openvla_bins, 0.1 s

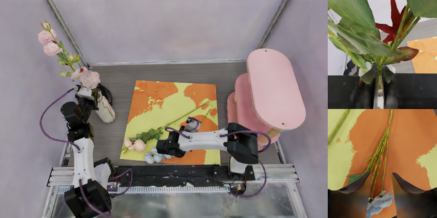R 121 149 909, 38 -29 88, 88 39 -26, 35. L -324 -76 844, 12 -83 55, 98 19 8, 3. Camera 955, -3 -49 -87

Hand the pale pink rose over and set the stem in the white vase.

129 128 130 128 128 128 87 128 128 128 128 128 128 90
